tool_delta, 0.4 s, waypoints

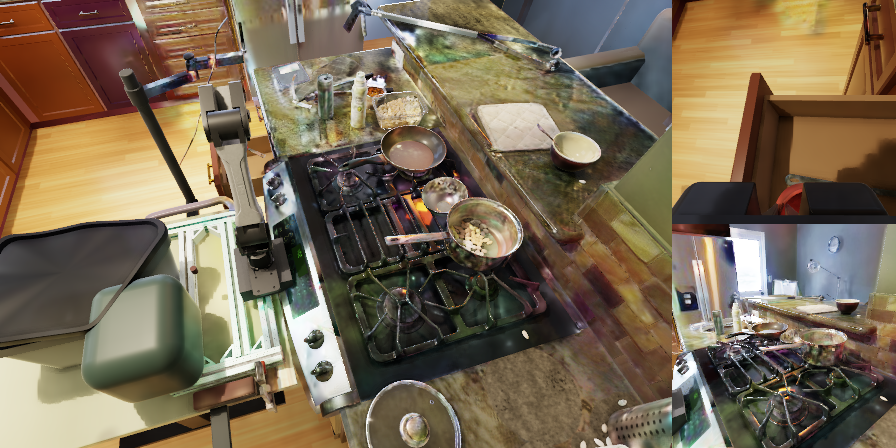R -351 852 937, -39 74 54, 91 21 36, 5. Camera 865, 0 81 58, 100 0 0

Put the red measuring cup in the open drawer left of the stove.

R492527615485516520495
